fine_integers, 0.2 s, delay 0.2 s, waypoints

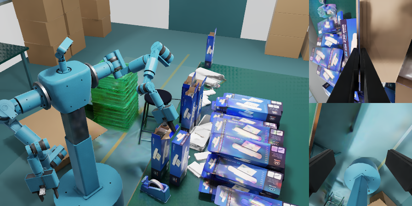R 381 -410 238, 23 0 -97, -63 -76 -15, 72. L 626 297 409, 52 13 -84, -81 -22 -54, 1. Base. Head 41 39. Camera 1402 -683 1454, -57 60 -56, 72 69 0
38080,-41006,23764,-28525,10535,-3330,7200,62575,29739,40931,-21058,16184,-4813,133,0,0,0,7221,6822

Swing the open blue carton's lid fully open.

38082,-40964,23742,-28546,10512,-3318,7200,62565,29741,40930,-21061,16181,-4811,1678,0,0,0,7211,6828
